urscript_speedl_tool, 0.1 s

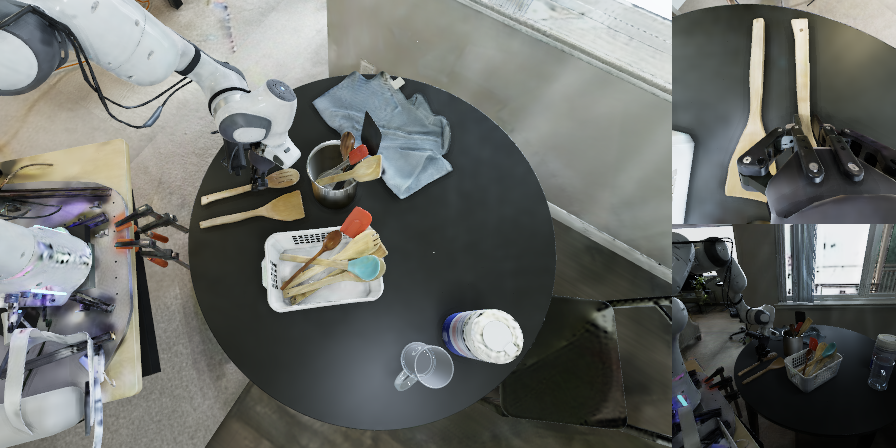R -239 916 401, -37 89 -25, -24 17 96, 23. Camera 938, 0 96 29, 100 0 0

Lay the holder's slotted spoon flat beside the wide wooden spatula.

speedl(in_tool([0.000, 0.000, 0.000, -0.03, 0.01, 0.03]), a=5)
rq_move(254)
